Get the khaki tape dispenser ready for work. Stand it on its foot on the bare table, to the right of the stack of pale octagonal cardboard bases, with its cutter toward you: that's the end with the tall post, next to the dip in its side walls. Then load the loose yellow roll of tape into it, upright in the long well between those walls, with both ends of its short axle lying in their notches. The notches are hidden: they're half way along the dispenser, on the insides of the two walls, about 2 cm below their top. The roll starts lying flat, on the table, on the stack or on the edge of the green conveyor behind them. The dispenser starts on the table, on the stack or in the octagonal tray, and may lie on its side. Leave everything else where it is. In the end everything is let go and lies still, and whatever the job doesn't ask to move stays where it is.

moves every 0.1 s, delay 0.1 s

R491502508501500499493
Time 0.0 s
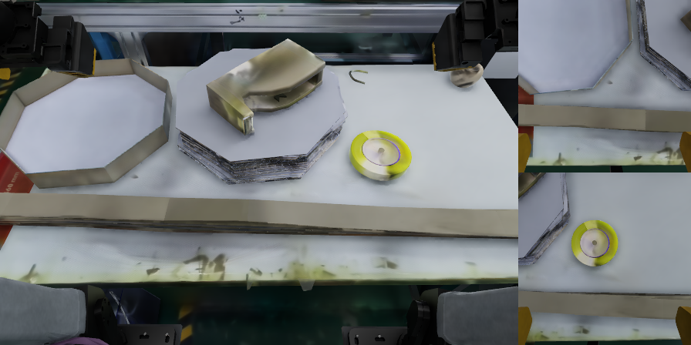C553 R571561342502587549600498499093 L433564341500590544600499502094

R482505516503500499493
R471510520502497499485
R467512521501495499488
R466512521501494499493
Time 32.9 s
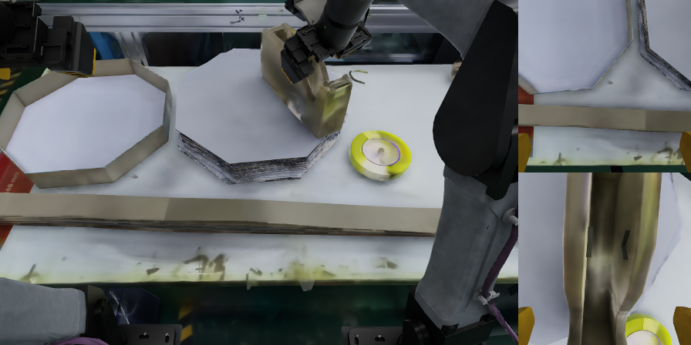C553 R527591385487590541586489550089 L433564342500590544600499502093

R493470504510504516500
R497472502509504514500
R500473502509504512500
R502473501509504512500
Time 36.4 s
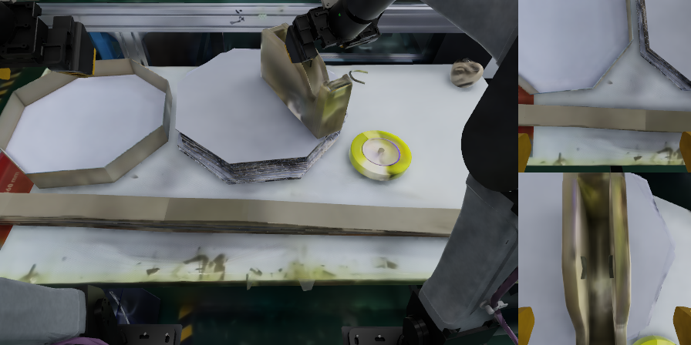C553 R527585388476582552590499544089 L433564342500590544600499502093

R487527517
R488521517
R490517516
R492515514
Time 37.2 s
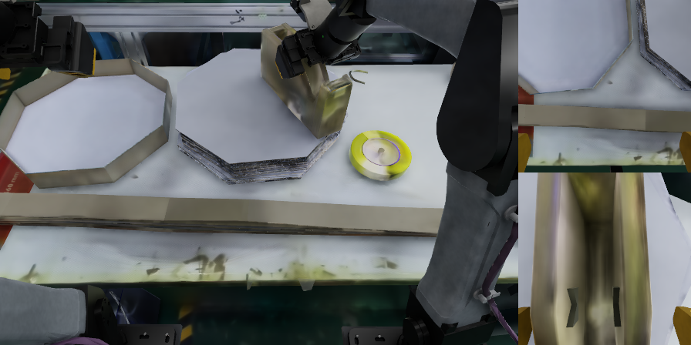C553 R523597394475583550589499545089 L433564342500590544600499502093

R494512505
R494513504499500499500
R495511504
R495508503
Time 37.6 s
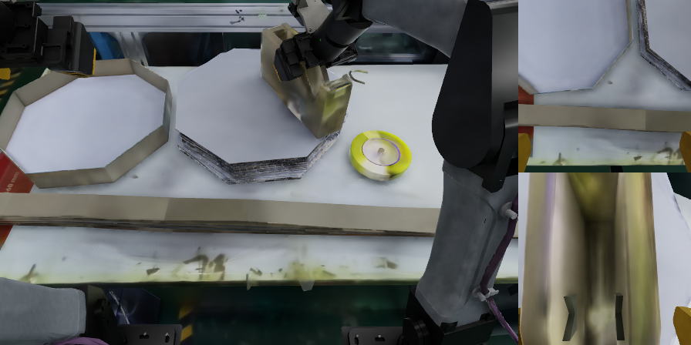C553 R523599395475583550589500546089 L433564342500590544600499502093

R495506503
R496506503
R496506503
R496505502
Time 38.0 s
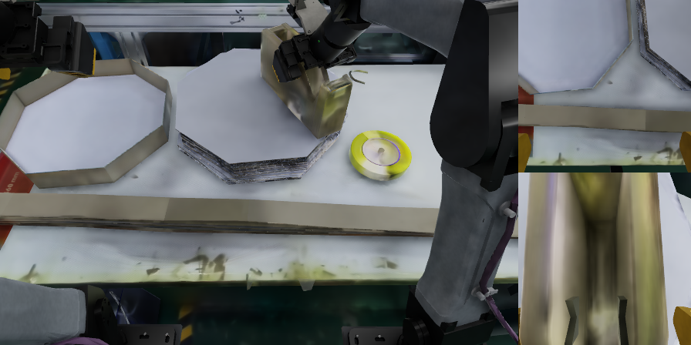C553 R522600395475583549589500546089 L433564342500590544600499502093

R498503502
hold
hold
hold
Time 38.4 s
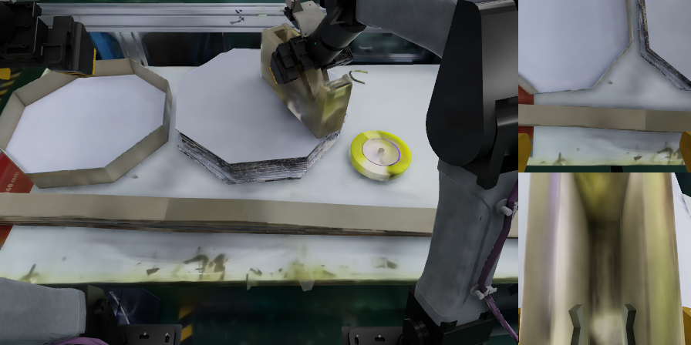C553 R521601395475583549589499546089 L433564342500590544600499502093

R501500500500500500460
R501500500500500500460
R501500500500500500460
R501500500500500500460
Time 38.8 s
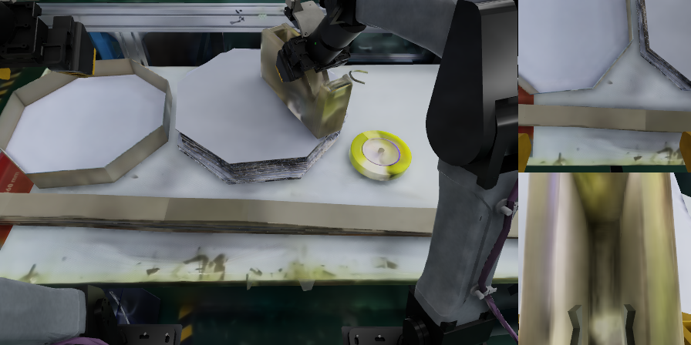C553 R521601395475583549589499546064 L433564342500590544600499502093

R501500500500500500460
R501500500500500500460
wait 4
R500500498497500500490
R501499496495500499490
R498494499495500499490
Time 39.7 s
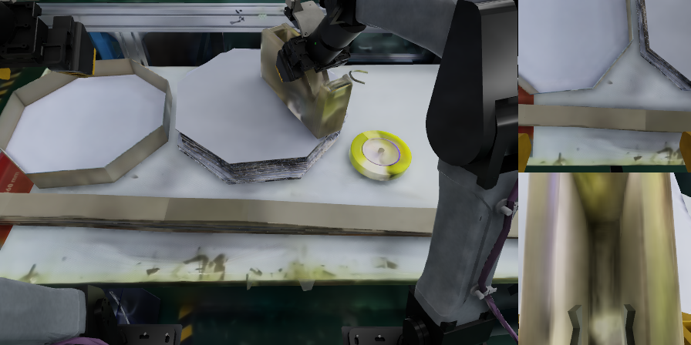C553 R521601395475583549589499546064 L433564342500590544600499502093

R497489503495500499490
R496485505496500499490
R494481507
R494475506499500500490
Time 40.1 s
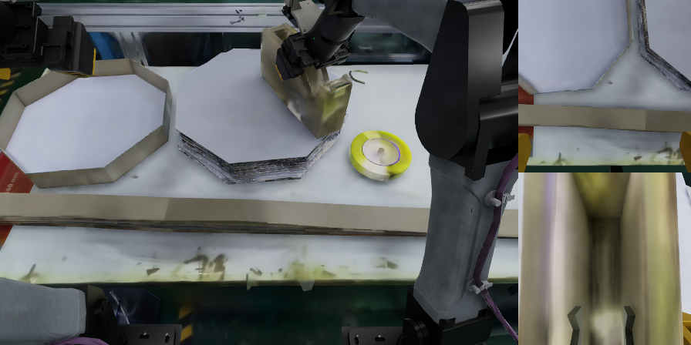C553 R521601395477587543589501547064 L433564342500590544600499502093

R493469505500500501490
R496450502504500502490
R499432499509500504490
R511421499514501505490
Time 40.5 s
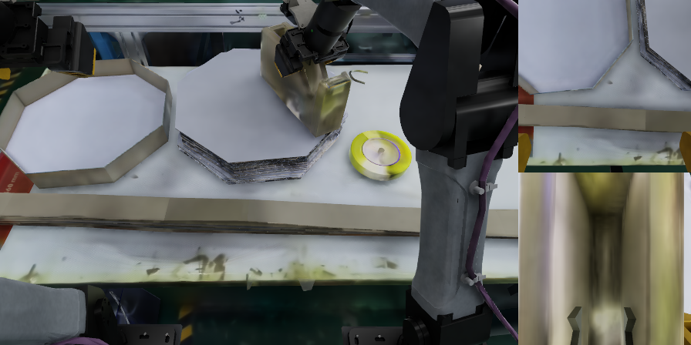C553 R521600396478590537589502546064 L433564342500590544600499502093

R511423499516501505490
R507425502517501505490
R505425504518501506490
R505425504518501506490
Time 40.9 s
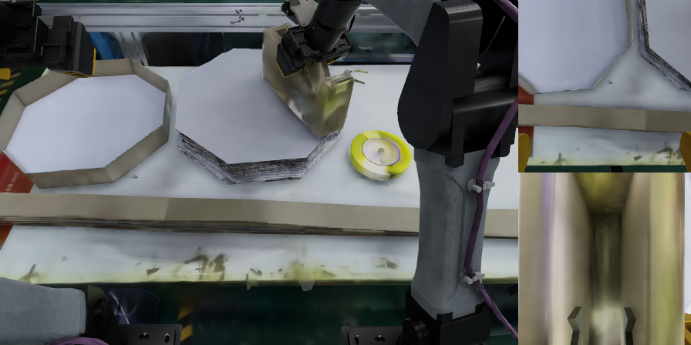C553 R522600395480592535589502546064 L433564342500590544600499502093

R505425504518501506490
R505425504518501506490
R504426505519500506490
R500428507520500506490
R507418508524500507490
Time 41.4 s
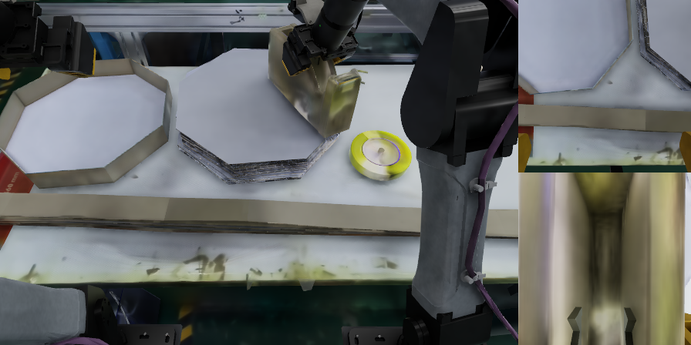C553 R525598393481593533590503544064 L433564342500590544600499502093

R503422508524499506490
R515434504521501505490
R527453503517503504490
R527470503513503504490
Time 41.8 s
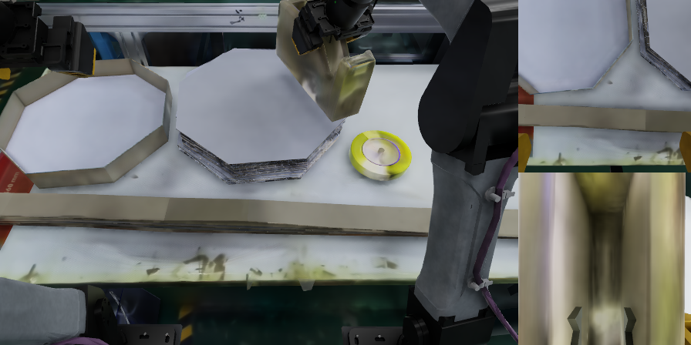C553 R530585393480588543591500541064 L433564342500590544600499502093

R532486502509503502490
R533494502508503502490
R524494503509501502490
R525490503510501502490
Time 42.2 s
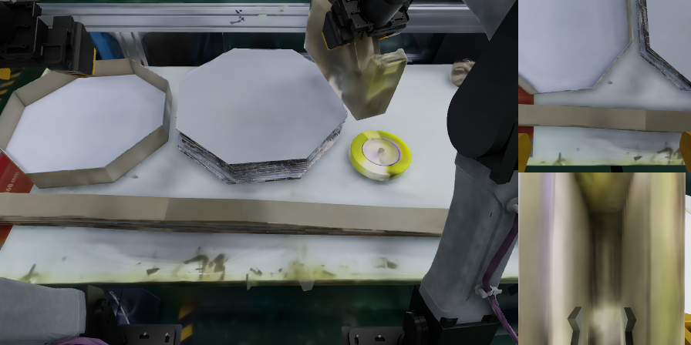C553 R544584391485588544595500532064 L433564342500590544600499502093

R526483505513500502490
R521479508515499503490
R526479508515500502490
R529481507514501502490
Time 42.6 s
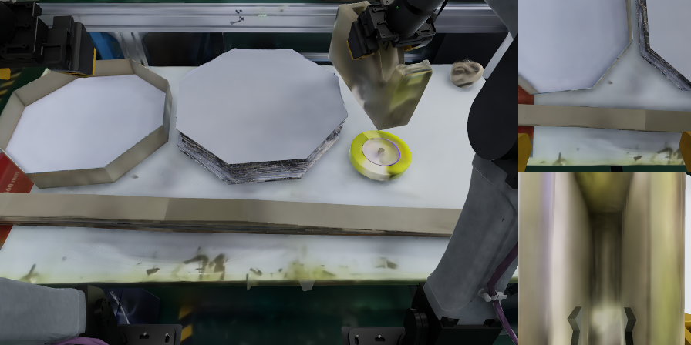C553 R555587389488589543597500526064 L433564342500590544600499502093

R523484508513500502490
R526486508513500502490
R528487509514500501490
R522486511514499501490
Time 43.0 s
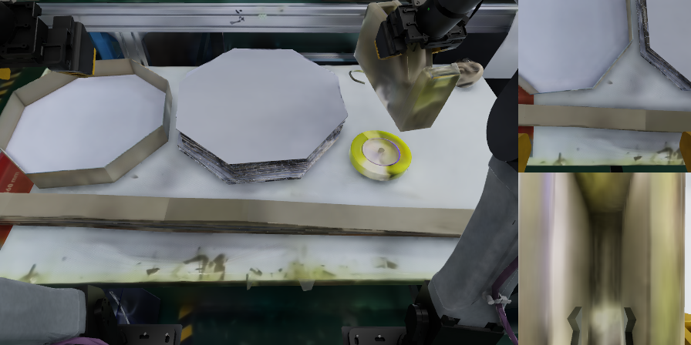C553 R567587388492589545598500518064 L433564342500590544600499502093

R526487511515500500490
R528488513516500500490
R523489514516499500490
R525494512515499500490
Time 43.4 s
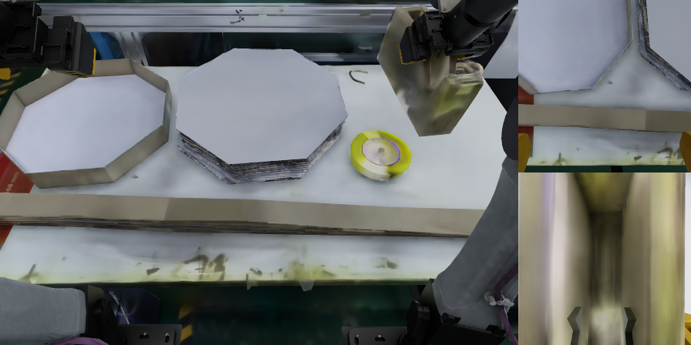C553 R580589386495588547599500511064 L433564342500590544600499502093

R524497512514499499490
R521498512514498499490
R516497511513498500490
R511496511512497500490
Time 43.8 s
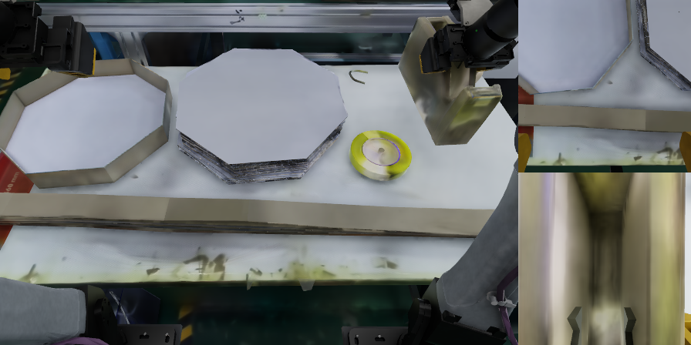C553 R589594385499588547600499505064 L433564342500590544600499502093

R506495512512497500490
R502494513511496501490
R500495513511496501490
R500495512511495501490
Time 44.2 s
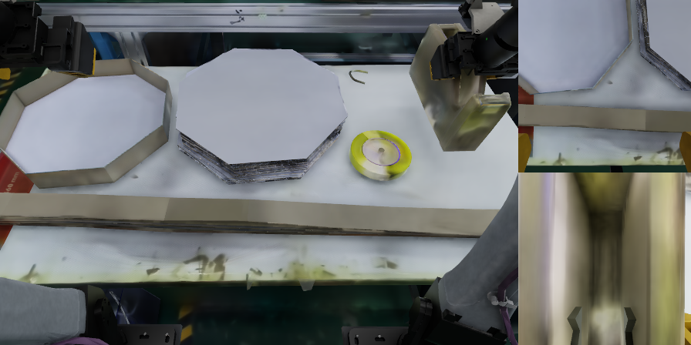C553 R594596383500588547600499502064 L433564342500590544600499502093

R501496512510496501490
R501497511509496501490
R501497511509496500490
R499498512509496500490
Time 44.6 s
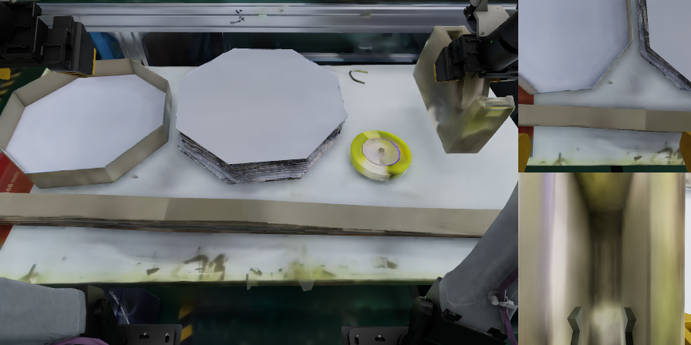C553 R596597383500588547600499500064 L433564342500590544600499502093

R497498513509495500490
R496497513509495500490
R495496514510495500490
R495495514510495500490
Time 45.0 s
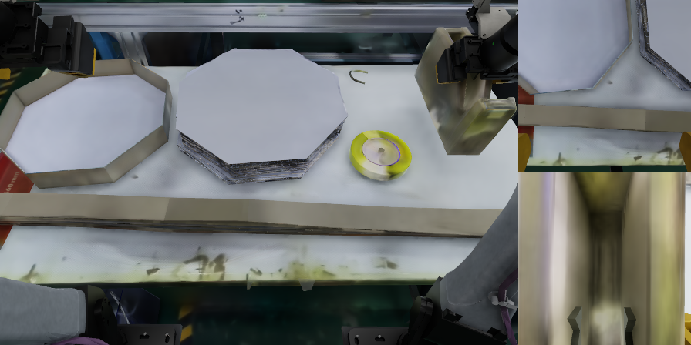C553 R597597382501588547600500500064 L433564342500590544600499502093

R495495514510495500490
R496492513509495500490
R497488513509496500490
R499486513509497499490
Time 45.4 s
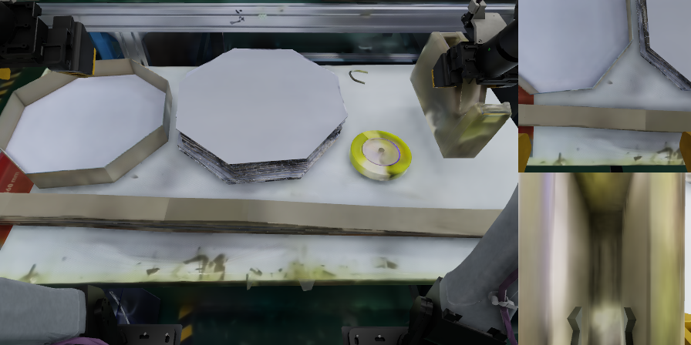C553 R596600383498588548600501502064 L433564342500590544600499502093

R501487511508498498490
R501490507505499498490
R501493503503500499490
R500495500
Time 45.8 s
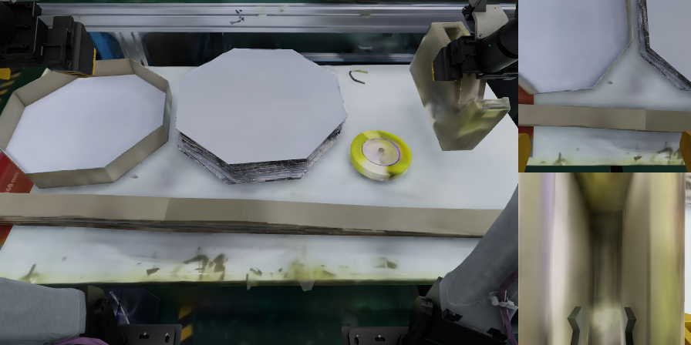C553 R596597386498584554600500504064 L433564342500590544600499502093

R500497500
hold
hold
hold
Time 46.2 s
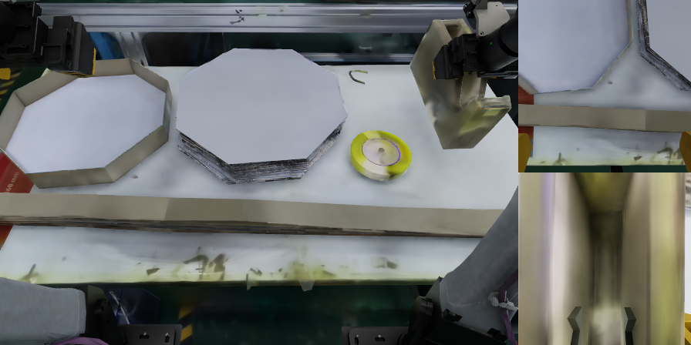C553 R596596386498584554600500504064 L433564342500590544600499502093

R502502504502501499490
R504504509505501498490
R504512509505501498490
R503519507504500499490
R503523506
R502524505
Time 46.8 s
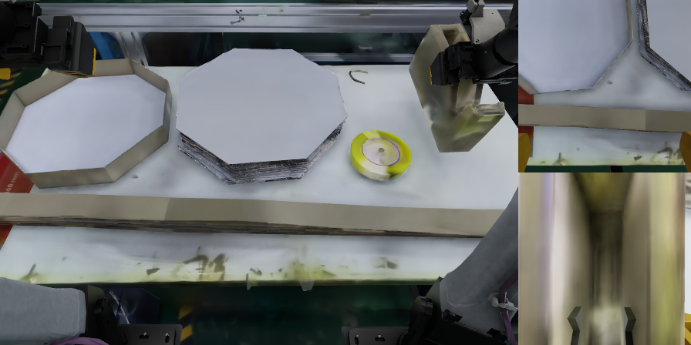C553 R596601387498583556600499504064 L433564342500590544600499502093

R502526505502501499490
R503527505501501499490
R503526505
R503525505
